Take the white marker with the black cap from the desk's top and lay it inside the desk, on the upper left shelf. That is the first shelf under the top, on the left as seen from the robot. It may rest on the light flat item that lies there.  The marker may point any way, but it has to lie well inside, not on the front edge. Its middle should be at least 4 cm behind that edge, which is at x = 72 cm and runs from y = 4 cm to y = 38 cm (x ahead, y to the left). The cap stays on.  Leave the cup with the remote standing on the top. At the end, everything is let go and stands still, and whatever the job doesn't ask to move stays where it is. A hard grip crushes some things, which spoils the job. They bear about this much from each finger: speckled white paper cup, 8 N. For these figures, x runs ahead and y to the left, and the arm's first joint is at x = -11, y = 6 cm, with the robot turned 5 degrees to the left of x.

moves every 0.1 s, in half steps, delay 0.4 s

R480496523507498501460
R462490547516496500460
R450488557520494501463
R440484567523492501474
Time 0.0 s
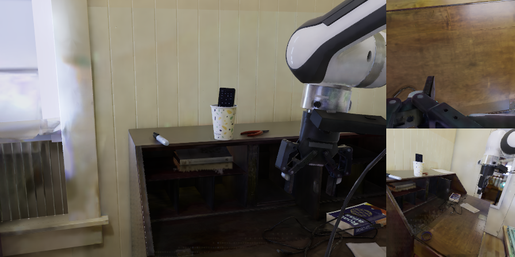C512 R558574422489599496402488484089e595481311

R436484574523494501484
R433482577523494501494
R432482579523494501500
R432484581523496501500
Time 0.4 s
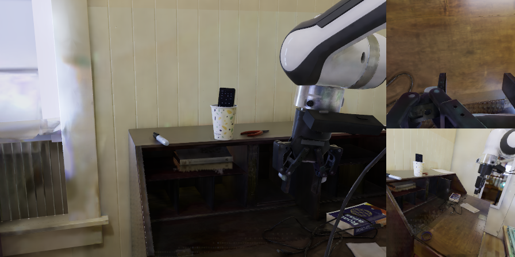C512 R554573428488599503403489480060e594480313

R433484580523496501500
R435484581523496501500
R435484581523496501500
R436484582524496500500
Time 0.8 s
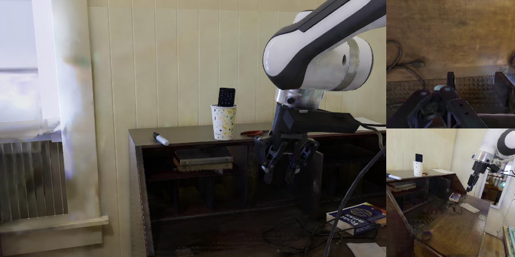C512 R544570438487598516404491475049e592479318

R436486582524496500500
R435486584524496500500
R436486582523496501500
R435486584524498503500
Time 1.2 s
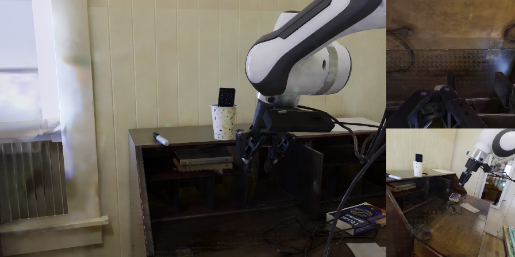C512 R535568449485595527405493471049e589477324

R434486586524498503500
R437488585521498503500
R438488587521500503500
R440488591523500504500
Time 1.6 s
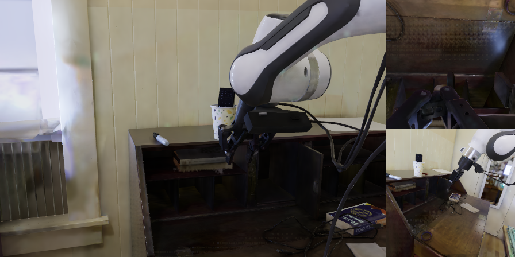C512 R525565460482590539406496467049e585476332

R440490591522502506500
R438492589522502506500
R437490591520502507500
R438490589520500507500
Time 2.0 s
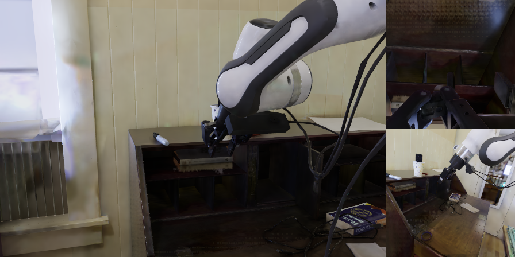C512 R515563471480585549407498464049e581476340

R437490591520500507500
R436490592521502510500
R434490591521502510500
R433490593521502510500
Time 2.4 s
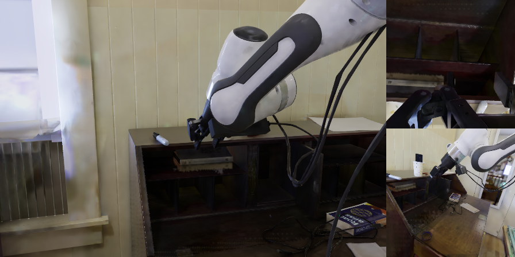C512 R506561482477578559407500464049e577477351

R434490594521502510500
R435490590519502511500
R448494569513500509500
R453494560512500508500
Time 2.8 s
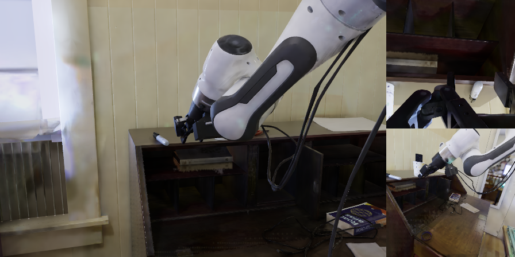C512 R497560493475570567407501464049e574480362

R460492552512500505500
R464490548512500505500
R468492543512500505500
R472494539510500504500
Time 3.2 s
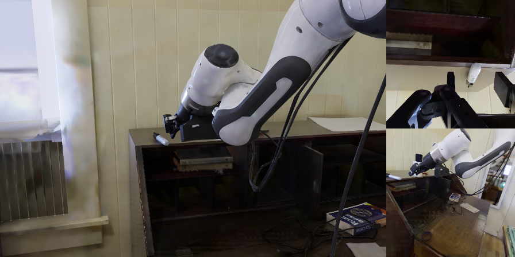C512 R489559503472563572407500464049e571484372

R477498533507500504500
R479498530507500504500
R482498527507500504500
R483496525506500502500
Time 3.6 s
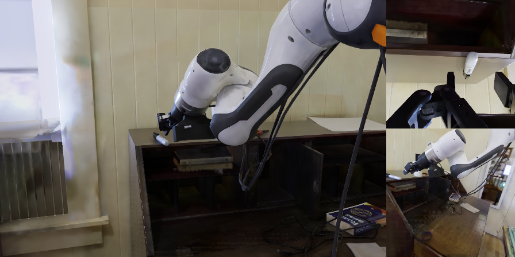C512 R485558509471559575407500464049e568487376

R482496524506500502500
R486498519
R491498513
R495500512
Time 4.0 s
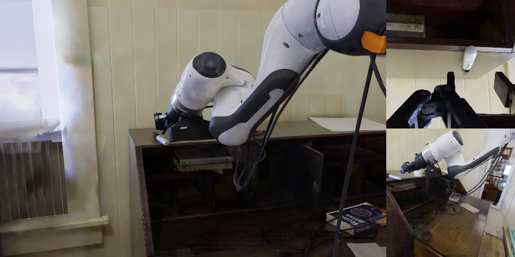C512 R482557512471557577407500464049e566489379

R498500509
R498500509
R498500506
R496500505
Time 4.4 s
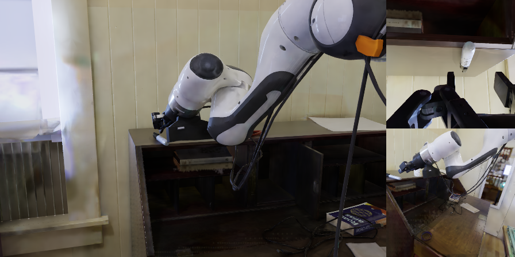C512 R481557514470556578407500464049e565491380

R497500503
hold
hold
hold
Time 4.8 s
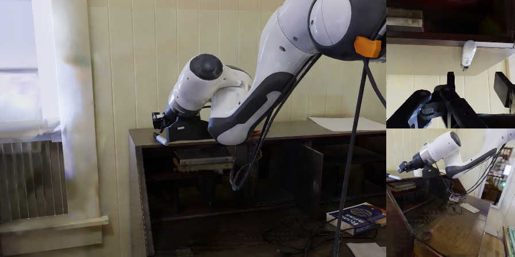C512 R481557514471555578407500465049e565491381

hold
hold
R492516522
R482534545
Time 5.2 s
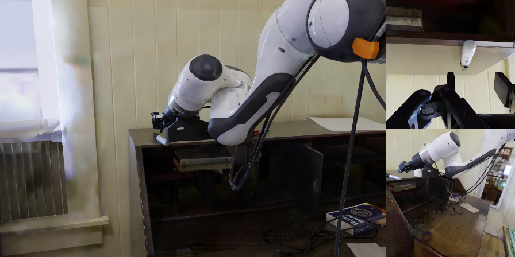C512 R480557515470555578407500464049e564492382

R477542557
R472554566
R471556567
R477540551
R482530540
R487524531
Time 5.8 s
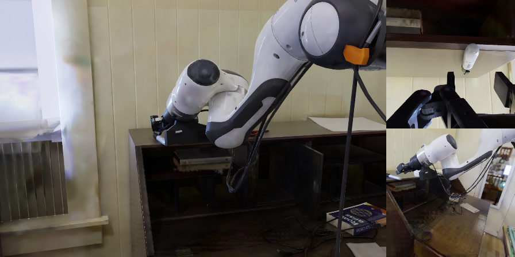C512 R479561519471555578406500465049e563495385

R490516523
R493514518
R495510512
R498512506
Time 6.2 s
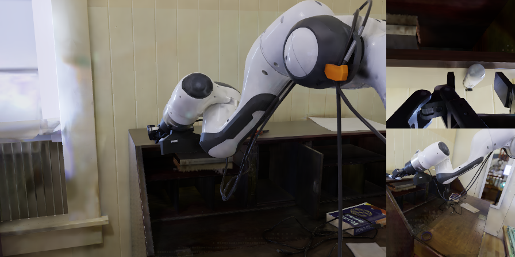C512 R476568526471555578406500465049e560502392

R499512504498500499460
R500512503498500499460
R502512501498500499460
R506514502498500499464
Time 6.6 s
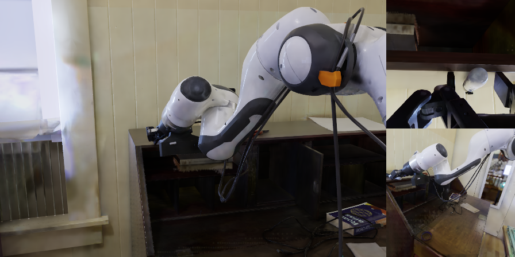C512 R475569528470554579407500464049e558504394

R509514502498502499475
R509514502498502499482
R509514502498502499482
R507514501497502500482
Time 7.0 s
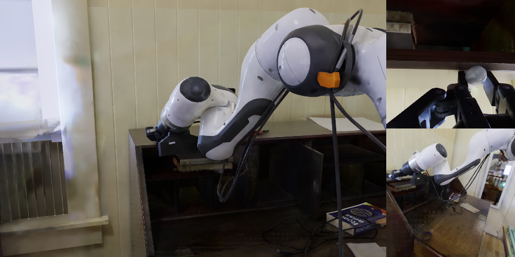C512 R474569528469554579407500464022e558504394

R507514501
R507514501
R507514501
R507514501
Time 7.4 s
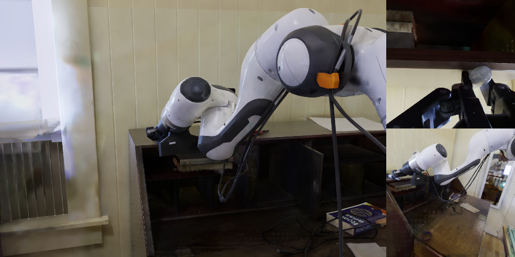C512 R474569528469554579407500464018e558504394

R508496497
R509480492
R513466485
R515452476
R512454474
R514460472
R512468474
R513476476
R511478478
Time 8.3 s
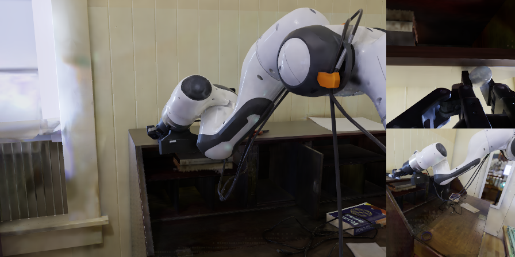C512 R474567529469554579407499464018e558504394

R511478478
R511478481
R510482485
R508492491
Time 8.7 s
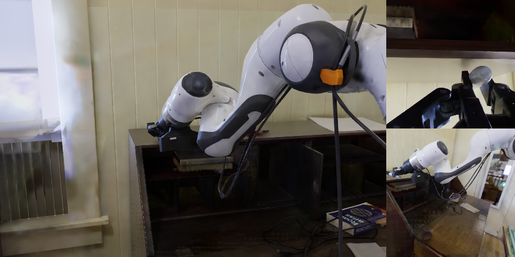C512 R475566528469554579407499464018e559503393

R503500497
R499504502
R496506505
R496502505
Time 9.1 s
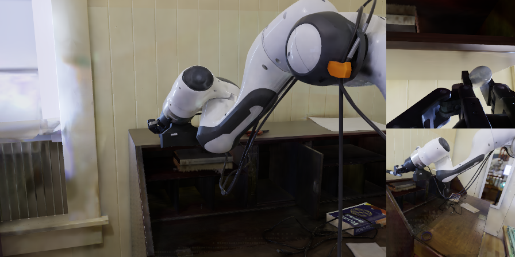C512 R476562525470554578407500464018e560500391

R496500507
R496500507
R496500507
R495500506
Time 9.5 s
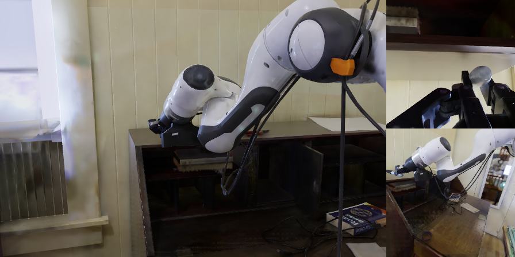C512 R477563524470555578407500464018e561499390

R495500506
R495500506
R495500506
R495500506
R496500505
R496500505
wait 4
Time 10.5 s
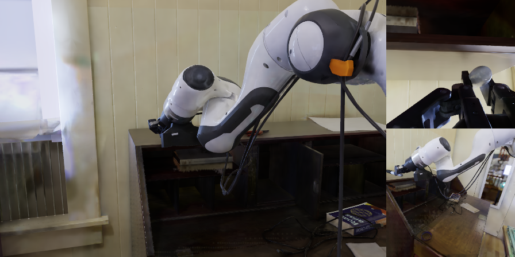C512 R476563525470555578407500465018e561500390

hold
R511496469
R521494442
R528492429
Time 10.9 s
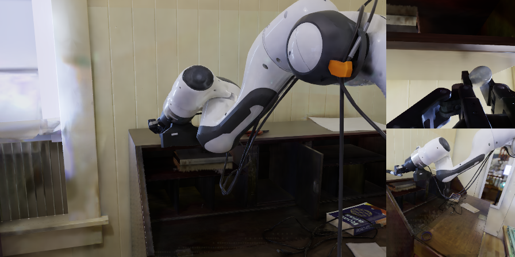C512 R476563526470555578407500464018e561500390

R542488409498504499490
R552484394498506499490
R559484387497506500490
R564486381497508500490
R568490379497510500490
R569494380497510500490
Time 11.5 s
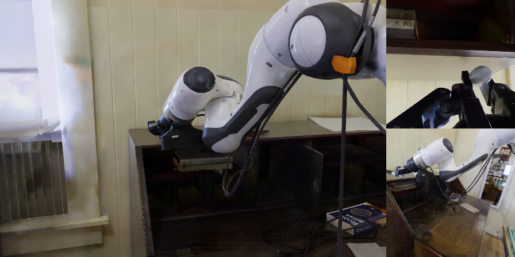C512 R476563519470554578407500464018e561496386

R570512386497512500490
R570526389497512500490
R567534399497512500490
R557554419496510499490
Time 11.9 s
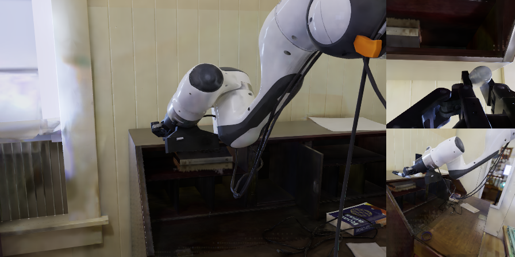C512 R481561507470554579406500465018e564489377

R548568438496510499490
R541576453496508499490
R530582478496508499490
R518584500497506500490
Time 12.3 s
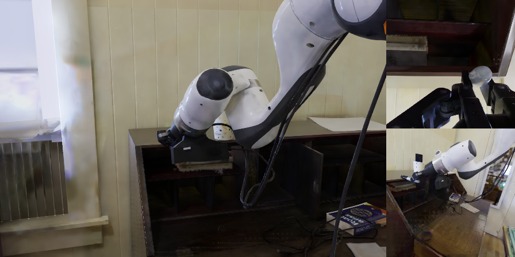C512 R487566494473556579405500468018e568484369

R508582515
R495572543
R485558566
R477544581
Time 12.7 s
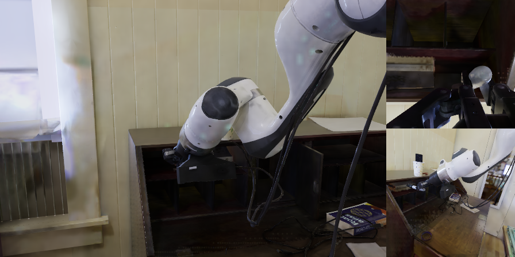C512 R492577489476559578404500471018e568484368

R475534592505500504490
R471526597505500504490
R470520596505498504490
R469516597505498504490
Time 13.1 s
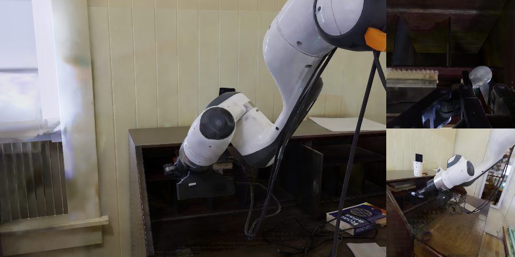C512 R492588493478559577404501472018e564488375

R467516599503498505490
R467516596
R467516596500496503490
R467518599
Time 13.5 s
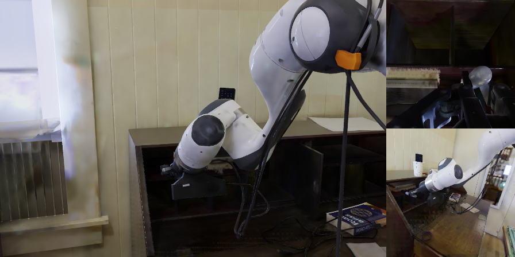C512 R488591507479557580404501474018e559496384

R467518596502494501490
R475514571502494501490
R477514563502494501490
R478510555
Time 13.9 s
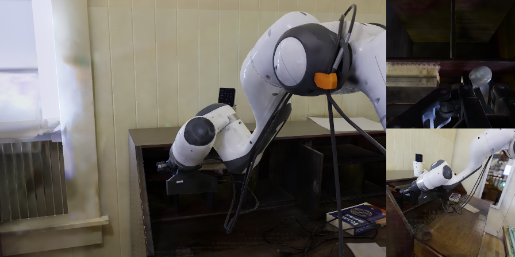C512 R485593520479555581403501475018e556504392

R480506554
R482506548
R487506536
R489508531
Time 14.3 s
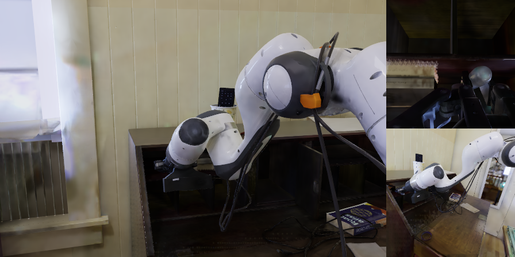C512 R482595530479555581403501475018e554513399

R492506525
R493506523
R493506523
R497506519
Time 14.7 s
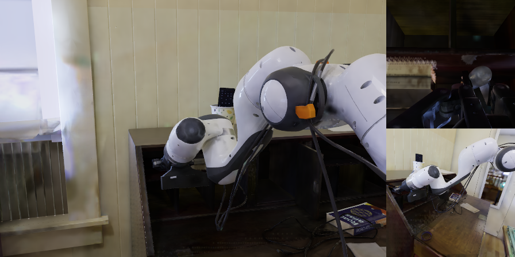C512 R479596537479555581404501474018e554520403

R497508519
R498512517
R497508513
R499506510
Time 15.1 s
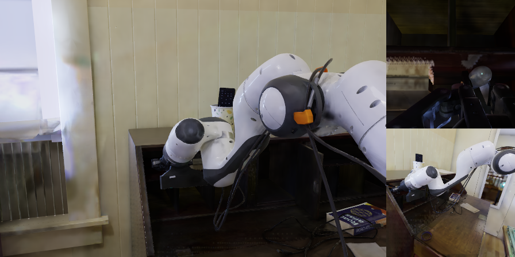C512 R478597540478555581404501473018e554523405

R500504506
R502502504
R503502503
R503502503
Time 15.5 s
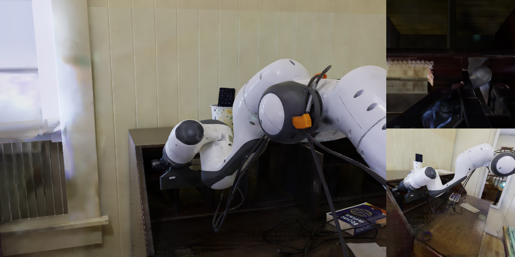C512 R478598542477555581404500473018e554526406

R503502503
hold
hold
hold
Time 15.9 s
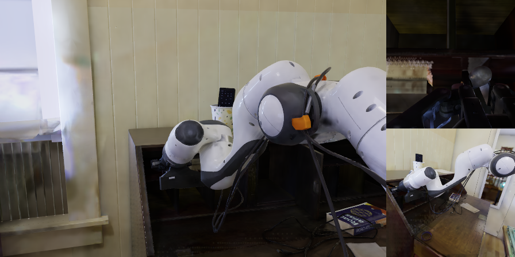C512 R477598542477555581404500473018e554527407

hold
R500502497499500502536
R500502497500500500536
R500502497500500500536
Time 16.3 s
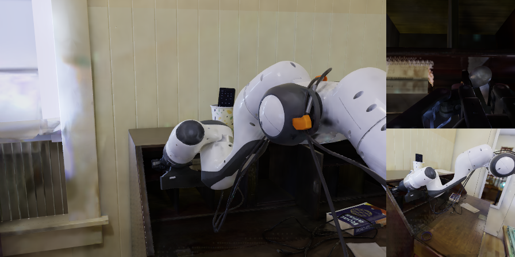C512 R478598542477555581404500472018e554527407

R498500499500500500526
R498500499500500500516
R498498499500500500507
hold
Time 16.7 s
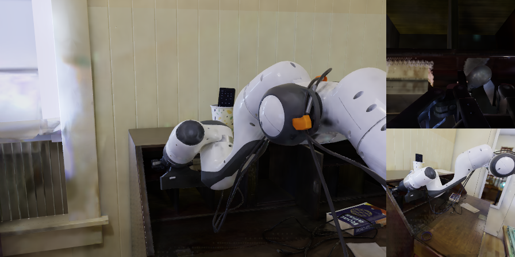C512 R478598542477555581404500473031e554527407

hold
hold
hold
hold
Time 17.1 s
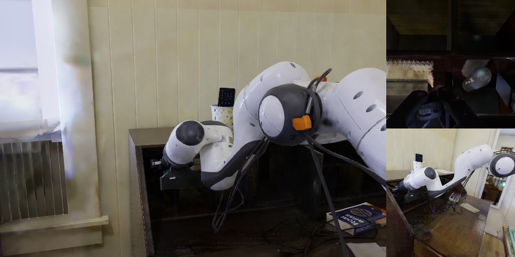C512 R478598542477555580404500472053e554526407

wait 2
R508488472
R516478448
R526466422
R537456405
R544452400
R544462416
R543468423
R539478431
R537482436
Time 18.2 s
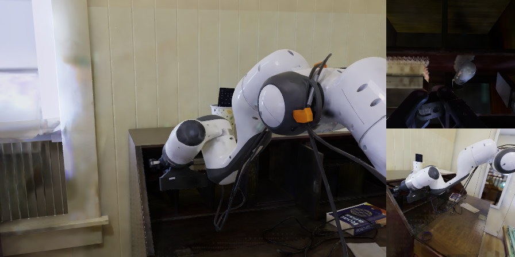C512 R477595535476554581404501471053e553520403

R534484442
R530484450
R530484457
R527484463
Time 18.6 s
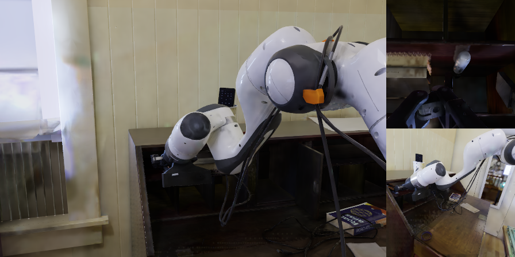C512 R480590527476554581404500471053e555510397

R526484464
R525484466
R525486468
R522488474
